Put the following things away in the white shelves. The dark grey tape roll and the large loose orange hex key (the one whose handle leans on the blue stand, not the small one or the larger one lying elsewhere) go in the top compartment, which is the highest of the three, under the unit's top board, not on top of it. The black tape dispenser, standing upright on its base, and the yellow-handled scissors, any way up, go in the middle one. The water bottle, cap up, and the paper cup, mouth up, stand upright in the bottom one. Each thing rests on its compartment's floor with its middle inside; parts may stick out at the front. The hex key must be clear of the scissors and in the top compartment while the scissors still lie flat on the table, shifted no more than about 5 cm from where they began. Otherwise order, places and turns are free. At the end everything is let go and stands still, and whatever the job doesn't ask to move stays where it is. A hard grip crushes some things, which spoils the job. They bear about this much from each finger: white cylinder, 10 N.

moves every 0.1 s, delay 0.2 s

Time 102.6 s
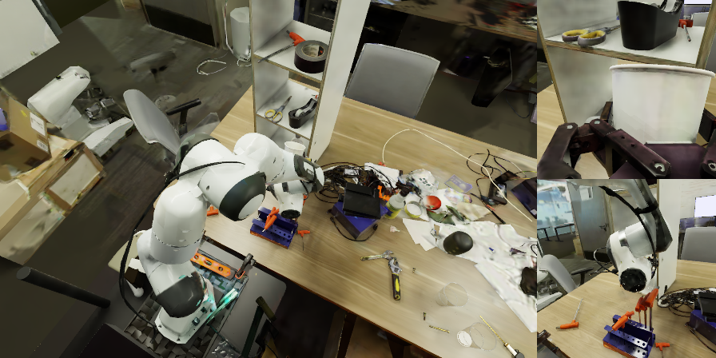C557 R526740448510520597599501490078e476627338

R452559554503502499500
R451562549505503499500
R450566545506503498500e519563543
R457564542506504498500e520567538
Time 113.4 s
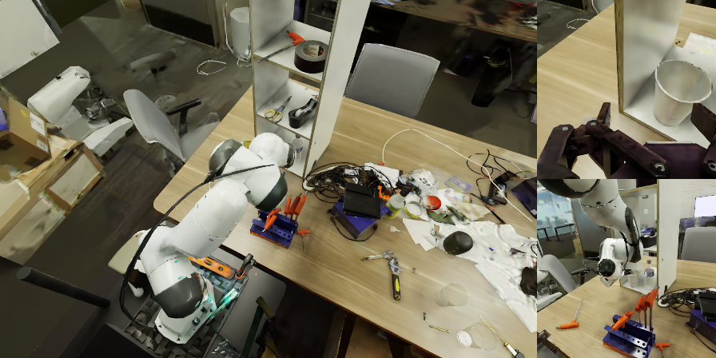C557 R495770475500549587600500500083e489650352

done
